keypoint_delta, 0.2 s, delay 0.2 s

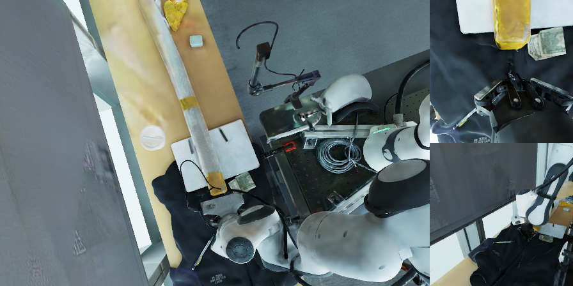R 47 1046 -100, -4 98 18, 96 -1 27, 21. Camera 1076, 0 99 16, 100 0 0

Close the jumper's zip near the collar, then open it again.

R495498527517499502476500493
